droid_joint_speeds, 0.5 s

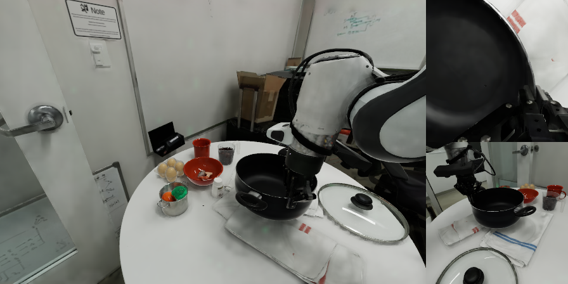R joints -3 33 5 -126 -9 160 -27, 549 39 131, 1 0 -100, -60 80 -1, 3. Camera 515 431 480, 51 -72 -46, -81 -58 1

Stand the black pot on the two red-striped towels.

[0.41, -0.14, -0.08, -0.33, -0.16, 0.20, 0.42, 1.00]
